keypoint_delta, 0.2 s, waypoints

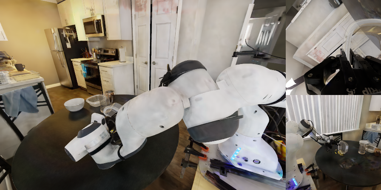R -131 389 625, 45 0 89, -62 72 32, 13. Camera 564, -1 41 91, 100 1 0

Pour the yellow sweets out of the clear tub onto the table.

R500499501492511503508494495
